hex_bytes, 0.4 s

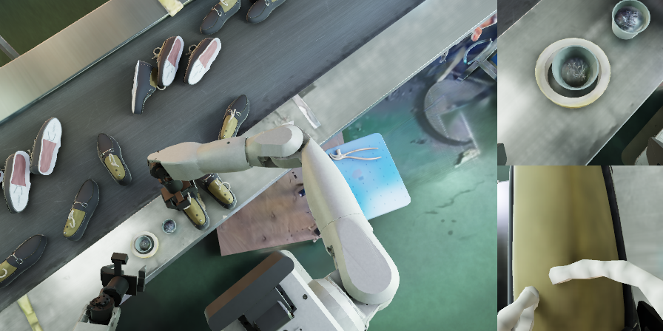R -223 1353 287, 34 86 -39, -85 9 -53, 76. L -380 1264 52, 8 81 58, 99 0 -12, 89. Camera 1404, 0 95 30, 100 0 0

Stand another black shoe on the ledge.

7BA80D87A7F98007F99C0800800800800800800008
